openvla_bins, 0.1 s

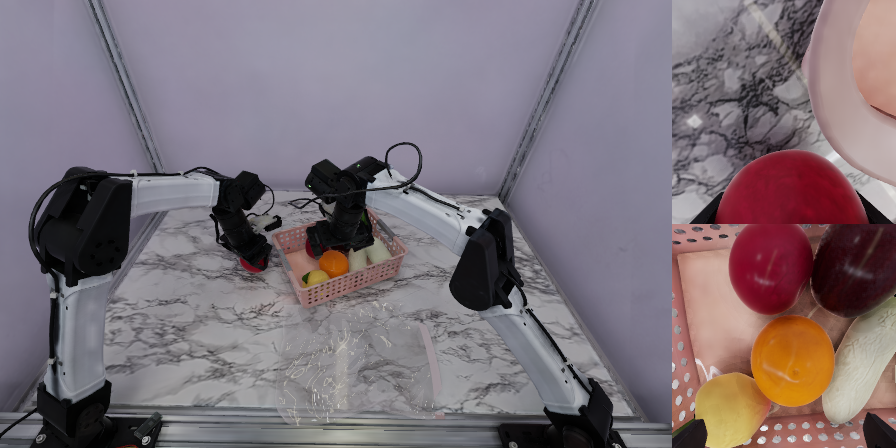R -1 64 757, -17 58 79, 93 -16 32, 93. L -207 91 817, 14 67 73, 78 38 -50, 69. Camera 648, 2 -76 -65

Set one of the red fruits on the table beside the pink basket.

128 131 134 127 127 127 255 128 128 128 128 128 128 240
